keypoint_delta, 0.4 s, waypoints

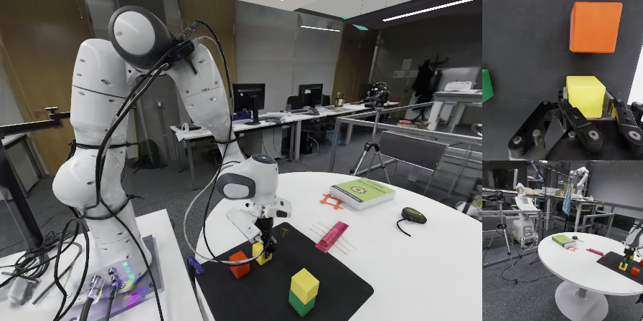R 55 540 509, -2 100 -1, -55 0 84, 51. Camera 575, -1 37 93, 100 3 0

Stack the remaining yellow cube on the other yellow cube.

R504478495482500536525501469
